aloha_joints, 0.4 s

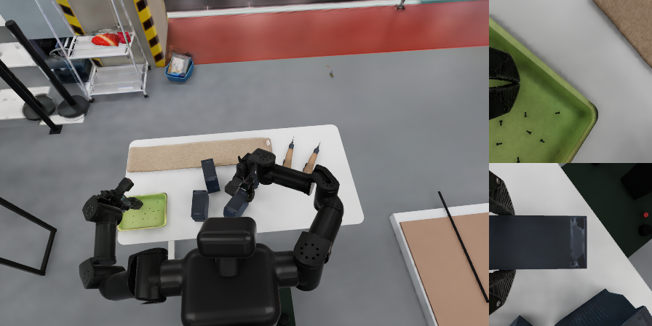R joints -74 -32 88 -92 4 5 79, 409 -44 90, -19 14 -97, 59 80 0, 62. L joints -9 45 1 -82 -13 29 -72, 444 458 18, 29 -34 -89, -76 -65 0, 2. Camera -157 -48 1408, 50 -2 -87, -6 -100 -2
[-0.162, 0.792, 0.020, -1.437, -0.221, 0.509, -1.260, 0.03, -1.284, -0.560, 1.540, -1.611, 0.076, 0.090, 1.377, 0.65]

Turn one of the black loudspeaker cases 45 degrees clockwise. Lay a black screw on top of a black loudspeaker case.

[-0.075, 0.805, 0.102, -1.658, -0.192, 0.625, -1.307, 0.00, -1.284, -0.560, 1.540, -1.611, 0.076, 0.090, 1.377, 0.22]
